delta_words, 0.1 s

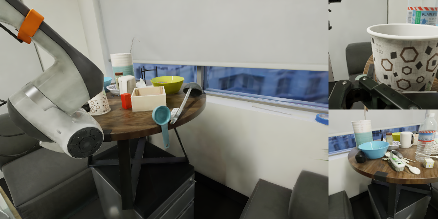R -373 191 551, -62 4 78, 79 0 62, 88. Camera 246, -2 37 93, 100 5 0

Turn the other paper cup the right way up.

R right 10 up 8 near 15 tipaway 0 close 1
